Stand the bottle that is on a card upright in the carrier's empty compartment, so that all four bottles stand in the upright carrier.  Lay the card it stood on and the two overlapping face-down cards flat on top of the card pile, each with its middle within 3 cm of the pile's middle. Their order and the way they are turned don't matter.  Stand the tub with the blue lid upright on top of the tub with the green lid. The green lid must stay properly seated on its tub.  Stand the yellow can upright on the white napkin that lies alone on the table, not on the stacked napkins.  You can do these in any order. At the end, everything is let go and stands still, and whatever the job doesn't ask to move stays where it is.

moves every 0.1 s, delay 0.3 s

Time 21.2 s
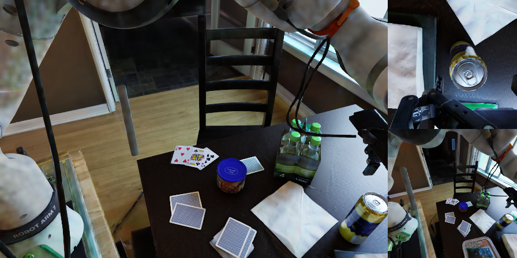C540 R596617327498600500500500600087e485509327

R505501497
R505500497
R505500497
R505500497
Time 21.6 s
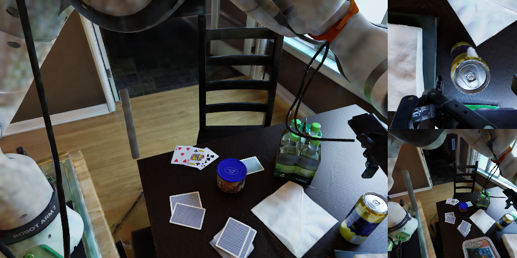C540 R596619327498600500500500600087e485510327

R504500497
R502500498
hold
hold
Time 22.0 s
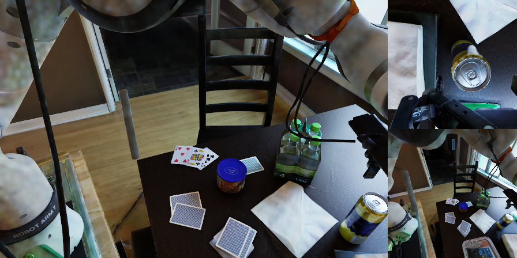C540 R597619327499600500500500600087e485510327

hold
hold
R500509501
R500517500
